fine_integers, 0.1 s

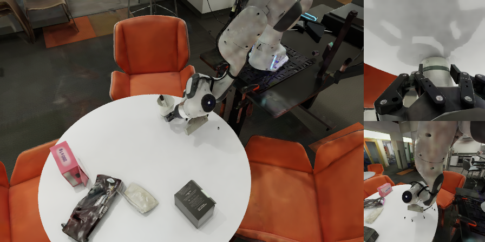R 554 -58 32, 10 -66 -74, 99 15 1, 57. Camera 1001 671 972, -38 -53 -76, -82 57 1
55387,-5764,3175,16445,19000,-6250,5735

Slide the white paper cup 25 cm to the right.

55878,-8940,2677,16176,19180,-6230,5675
